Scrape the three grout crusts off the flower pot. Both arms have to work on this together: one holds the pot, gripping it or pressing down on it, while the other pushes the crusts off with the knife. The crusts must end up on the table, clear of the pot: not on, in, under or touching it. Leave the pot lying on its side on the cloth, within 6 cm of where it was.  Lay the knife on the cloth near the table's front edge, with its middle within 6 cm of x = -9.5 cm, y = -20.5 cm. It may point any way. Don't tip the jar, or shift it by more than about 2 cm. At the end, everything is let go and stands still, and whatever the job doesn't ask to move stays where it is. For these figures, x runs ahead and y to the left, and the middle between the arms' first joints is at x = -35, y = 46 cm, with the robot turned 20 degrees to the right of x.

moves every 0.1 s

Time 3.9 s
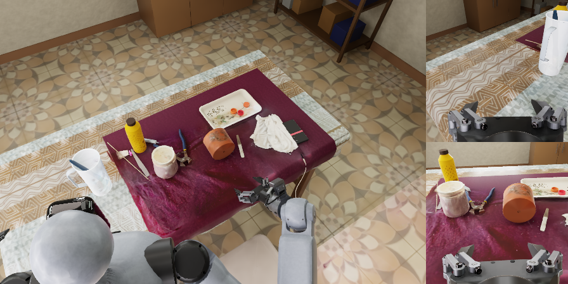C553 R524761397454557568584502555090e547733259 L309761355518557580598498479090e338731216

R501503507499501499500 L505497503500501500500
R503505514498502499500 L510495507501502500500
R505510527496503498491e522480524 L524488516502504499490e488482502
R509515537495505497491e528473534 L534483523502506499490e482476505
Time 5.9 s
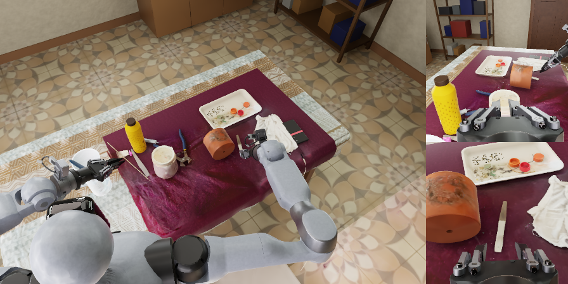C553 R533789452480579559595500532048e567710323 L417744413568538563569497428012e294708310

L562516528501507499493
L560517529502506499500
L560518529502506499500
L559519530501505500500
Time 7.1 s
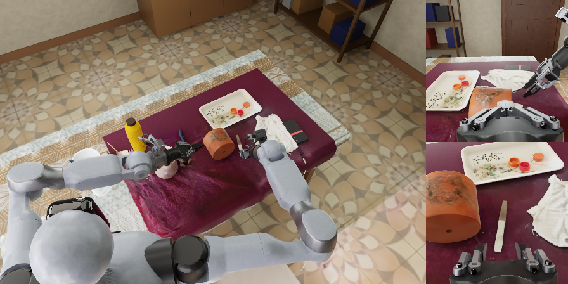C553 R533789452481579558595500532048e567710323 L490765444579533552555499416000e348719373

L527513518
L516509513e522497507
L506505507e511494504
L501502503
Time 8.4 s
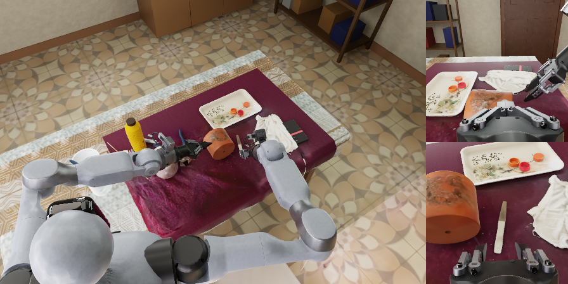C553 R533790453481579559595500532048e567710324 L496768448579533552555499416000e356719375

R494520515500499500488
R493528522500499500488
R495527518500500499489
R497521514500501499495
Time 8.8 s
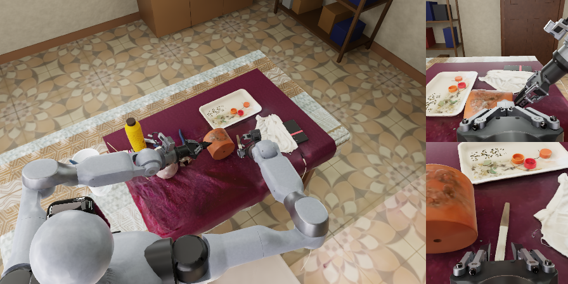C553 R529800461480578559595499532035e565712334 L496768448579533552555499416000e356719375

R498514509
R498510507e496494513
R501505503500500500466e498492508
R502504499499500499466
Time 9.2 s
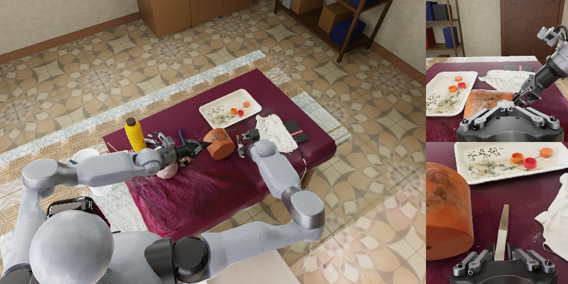C553 R529803464481578560595499532019e564711338 L496768448579533552555499416000e356719375

R500503497499500500479
R499503497499499500485
R499503497499499500485
R499503497499500500485
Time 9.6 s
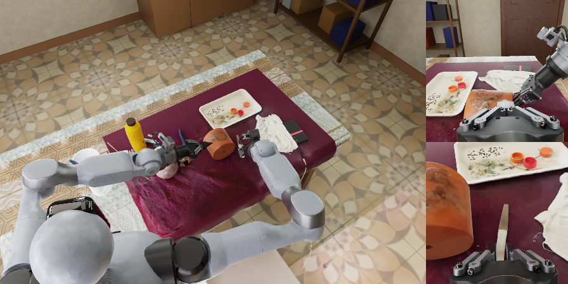C553 R529803464481578560595499532016e564711338 L496768448579533552555499416000e356719375

R499501497
R499499498
R499499498
hold
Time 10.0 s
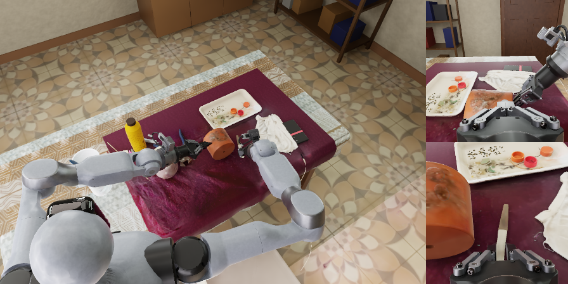C553 R529803464481578559595499532016e564711338 L496768448579533552555499416000e356719375

hold
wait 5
R502492499499499501490
R502485497498497501490
R506465497498495501490 L505504503
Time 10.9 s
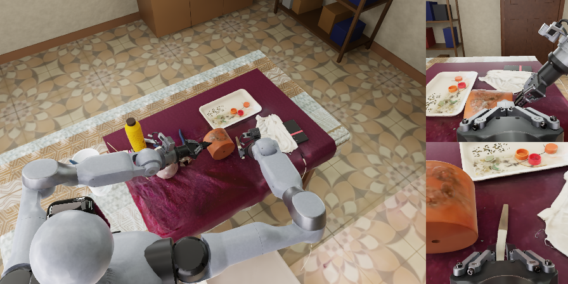C553 R528800461478581554593502536016e564710337 L497768448579533552555499416000e357719376

R507448496497494502490 L510507506
R511435496498491503490 L516513507
R506459499498495501490 L510509505
R509451491494492501490e490438508 L510512506e515501503
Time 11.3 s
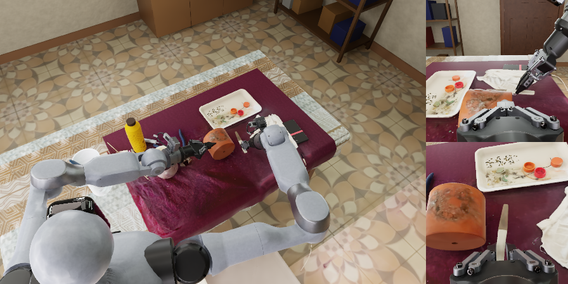C553 R528785458470582548589507544015e563703336 L501772451579533551555499416000e362721377

R509444480489484503490e482427516 L508512506e514500503
R516438472486478504490e473422524 L506513502
R523456474487479502490e469439530 L502511503
R515480476487481502490e469463536 L503511501
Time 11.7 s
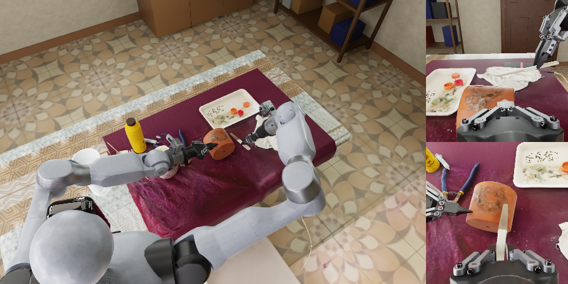C553 R528768447452586520571524566015e555682345 L503776452579532552555499416000e365722377

R509497486491488500490 L503506500
R507501494496493499490 L501506499
R503499498499497500490 L500506498
R502498502e495495505 L500506498
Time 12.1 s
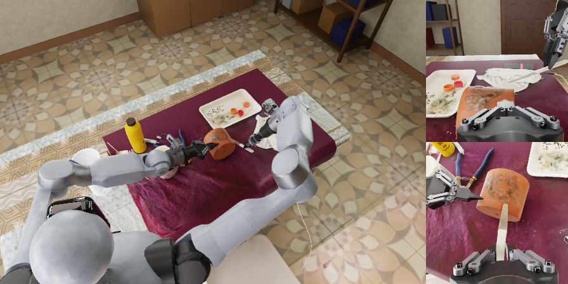C553 R529769443450586509565530570015e550678352 L504776453580531552555499416000e366723377

R500498503e496495504 L500506498
R501497504 L500506498
R501497504 L500506498
R500497504 L500506498
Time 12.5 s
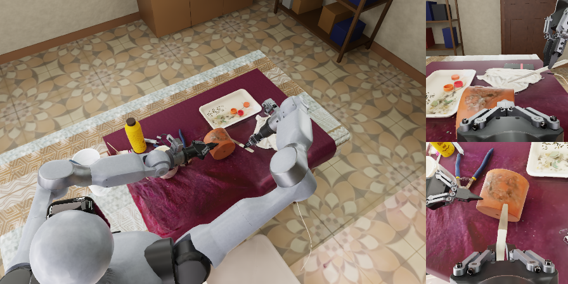C553 R530768443451587509565529570015e549677353 L504776452579531552555499416000e366723377

R500498502 L500506498
L500506498
L500506498
L500506499
L500506499
L499506498
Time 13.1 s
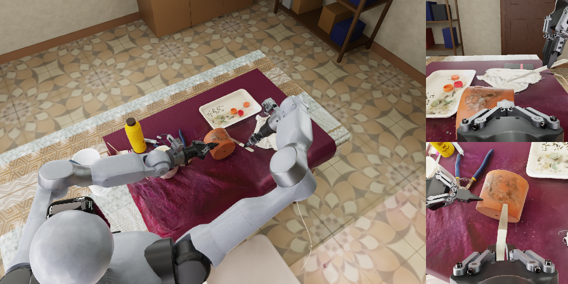C553 R530768443451587510565529571015e549677353 L504776453580531552555499416000e366723377

L499506498
L499506498
R499505501 L499506498
R498511502500500501490 L499506498
R496513503499501502490 L499506498
R496512505 L499506498
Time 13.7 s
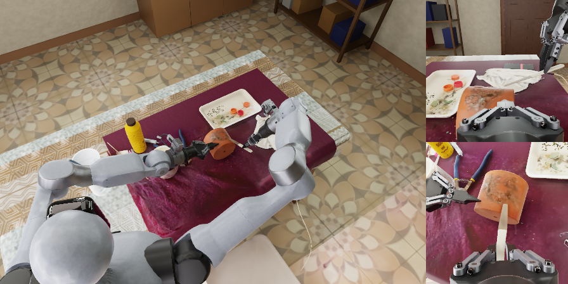C553 R528771445450586510565530570015e548678355 L504776453580531552555499416000e366723377

R494507509e489499514 L499506498
R491502512e486496517 L499506498
R493502512 L499506498
R493502512 L499506498
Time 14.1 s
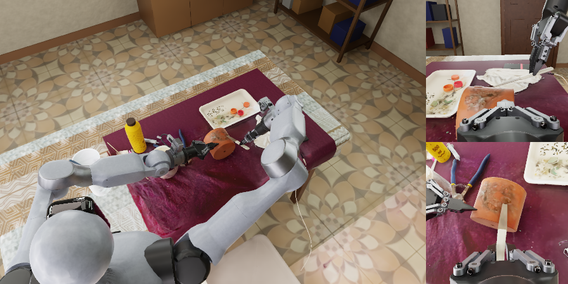C553 R525772450450586510565530570015e544678361 L504776452580531552555499416000e366723377

R491500512 L499506498
R491500512 L499506498
R491501512 L499506498
R491501512 L499506498
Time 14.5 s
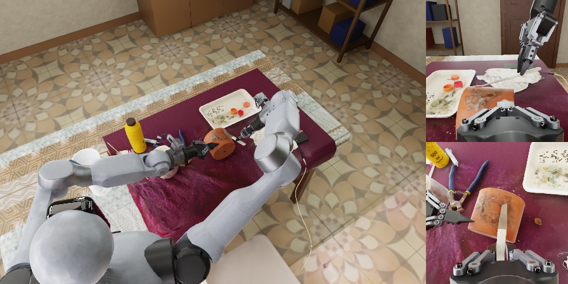C553 R522772455450586510565530570015e541679365 L504776452580531552555499416000e366723377

R491500511 L499506499
R493500509 L499506499
R497498503501498498490 L499506499
R500497498502497496490e495488497 L499506499
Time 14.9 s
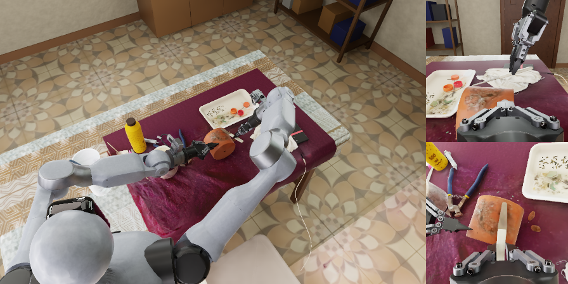C553 R520771458451587511564528571015e538678367 L504776452580531552555499416000e366723377

R501491495505494492490e497477489 L499506499
R502488491507492488490 L499506499
R498486488508490487490 L499506499
R495489485507490487490 L499506499
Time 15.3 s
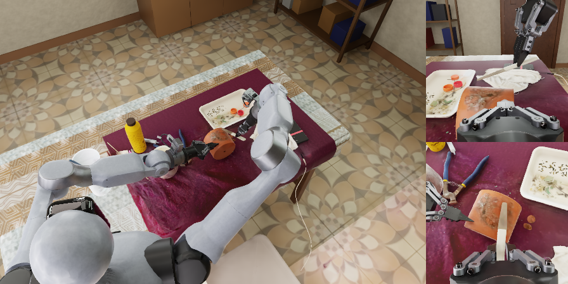C553 R521766456466593516559508580015e538668360 L504776452580531552555499416000e366723377

R493492482507490487490 L499506499
R492495479506490486490 L499506499
R490501479505490488490 L499506499
R490505481504492489490 L499506499
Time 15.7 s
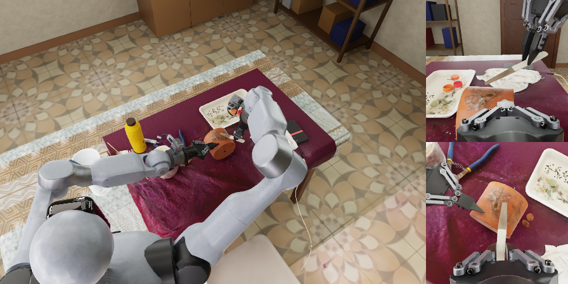C553 R519764450482596522548489587015e538659351 L504776452580531552555499416000e366723377

R490511488501496494490 L499506499
R489513496 L499506499
R490511503 L499506499
R487507506 L499506499
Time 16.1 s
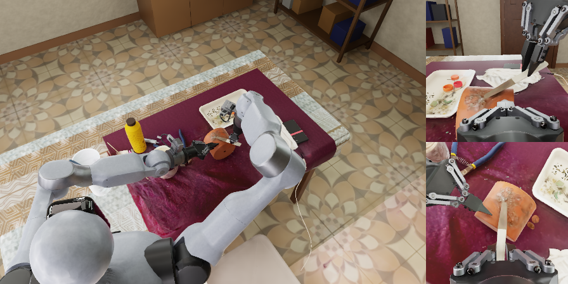C553 R515768449485596522545487588015e536658352 L504776452580531552555499416000e366723377

R487503508 L499506499
R487504508 L499506499
R488503508 L499506499
R490503507e488496510 L499506499
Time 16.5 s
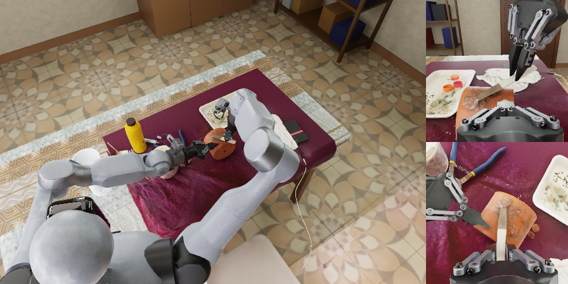C553 R510768453485596522545487588015e534658356 L504776452580531552555499416000e366723377

R498499502e492495504 L499506499
R507497497499501501490 L499506499
R515490494499503504490 L499506499
R520484494498504505490 L499506499
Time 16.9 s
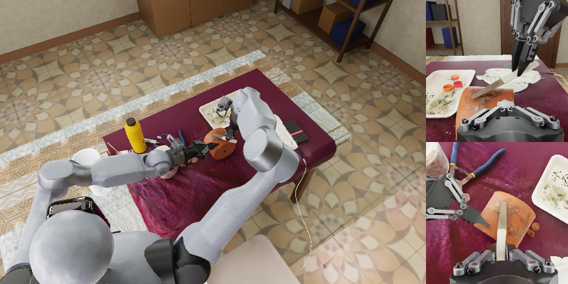C553 R513766451482596521548490587015e533657355 L504776452580531552555499416000e366723377

R517486496499503504490e505498491 L498506499
R512490498 L498506499
R506496497 L499506499
R502499499 L499506499
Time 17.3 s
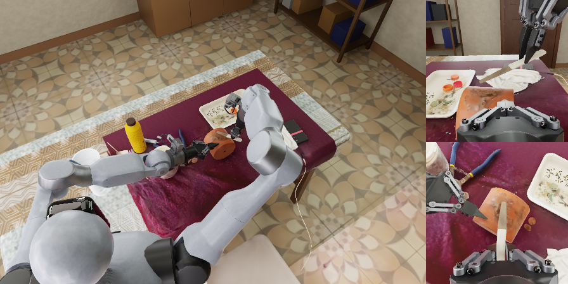C553 R517762451480596521550491586015e535656352 L504776452580531552555499416000e366723377

L499506499
L498506499
L498506499
L499506499
L499506499
L498506499
L498506499
L498506499
L498506499
L498506499
L498506499
R506501497500502502490 L496499497
R512501494501502503490 L494493496
R529503486502504506490 L486479490500500500529
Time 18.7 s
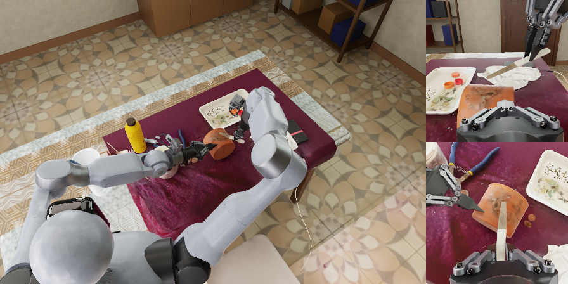C553 R521762449477595523552492585015e539659349 L501775451579533552555499416003e362721376

R541504480504506509490 L479466485501500499529
R547519478504509511490 L473465480501500500540
R544531479505510512490 L472469475501501500540
R530548485505509511490e536546475 L480477479500501499540
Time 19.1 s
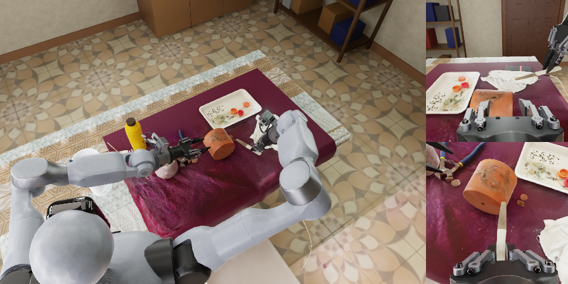C553 R537769441467589531561495579015e552668336 L491764445579533552555500417049e350715374

R516557492504507509490e529549486 L487484486500501499540
R504559496503505508490 L496491492501501500526
R503557500502505507490 L499495498501500500512
R502544500501504505490 L502497498
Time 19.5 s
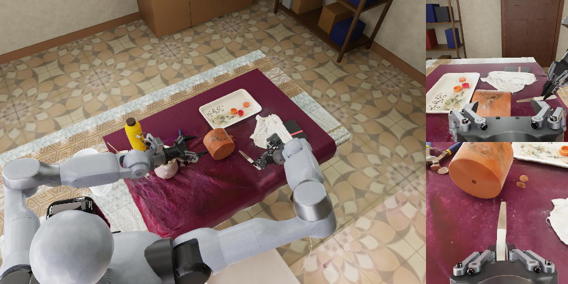C553 R540795439459583539568500573015e562689333 L487761442579533552555500417088e346713372

R503530500501503503490 L502497499
R502517502 L502497499
R503513501 L502497499
R502505502 L502497499
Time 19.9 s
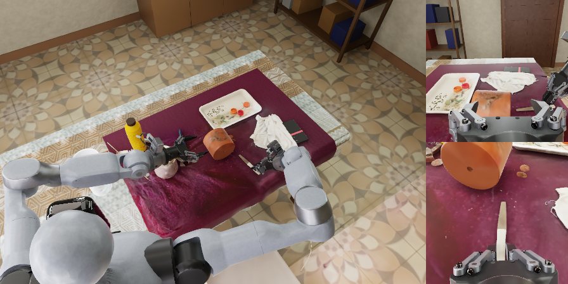C553 R541803439458581540569500572015e564696333 L487761442579533552555500417088e346713372

R502502501 L501498499
R502501501
R502501500
R502501500
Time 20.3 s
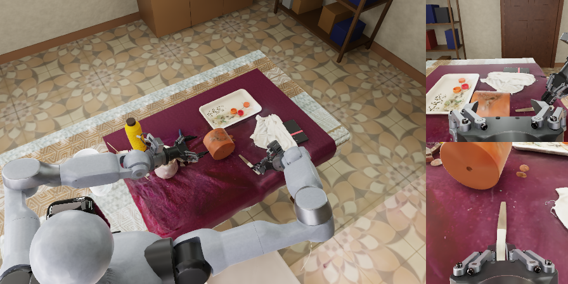C553 R541803439458581540569500572015e564696333 L488761442579533552555500416088e346713372

R502501500
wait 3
R501500500500500500536
R501500500500500500536
R502494498500500500534
R504489495500500499515
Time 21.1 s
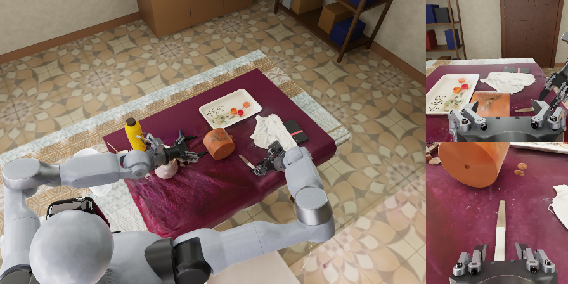C553 R542802438459582540570500572052e563694332 L488760442579533552555500416088e346713372

R508474492500499500520
R512463488501499500516
R517460486501500499525
R515461484500500500518
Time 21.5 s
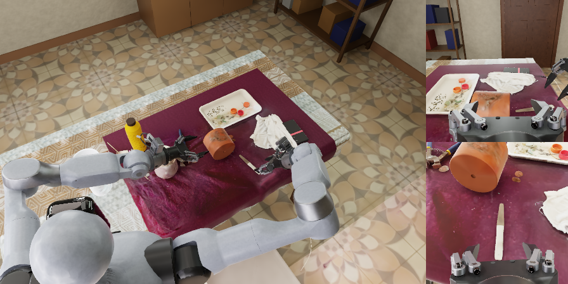C553 R548788433459582540570500572078e560681329 L488760442579533552555500417088e346713372

R511472489500500500516
R507481494500500500508
R501491496
R499495500
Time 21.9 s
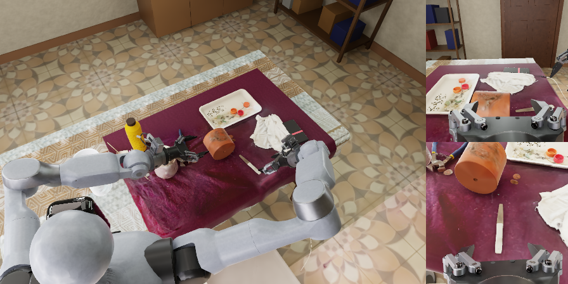C553 R550782431459582540570500571089e559675327 L488760442579533552555500417088e346713372

R498498500
R498497501
R498497501
R498497501
R498498501
hold
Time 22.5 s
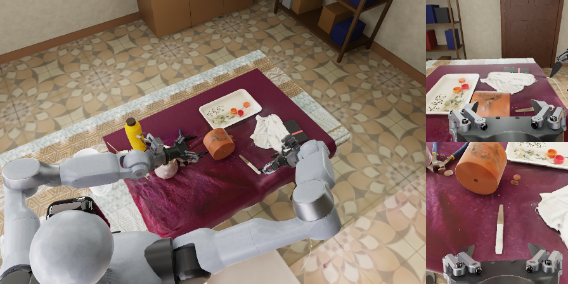C553 R550782431459582540570500572089e559675327 L488760442579533552555500417088e346713372

hold
hold
hold
hold
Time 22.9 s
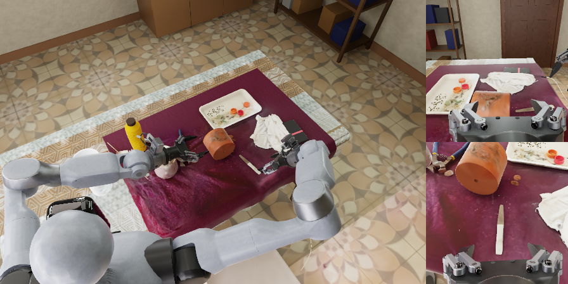C553 R550782431459582540570500572089e559675327 L488760442579533552555500417088e346713372

hold
hold
hold
hold
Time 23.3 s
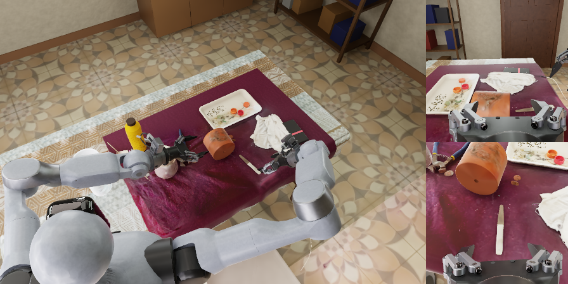C553 R550782431458582540570500572089e559675327 L488760442579533552555500417088e346713372

hold
hold
hold
hold
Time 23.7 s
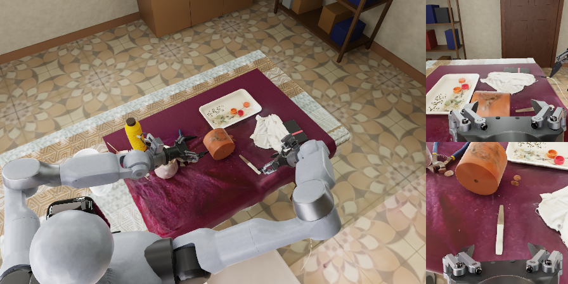C553 R550782431458582540570500572089e559675327 L488760442579533552555500417088e346713372

done
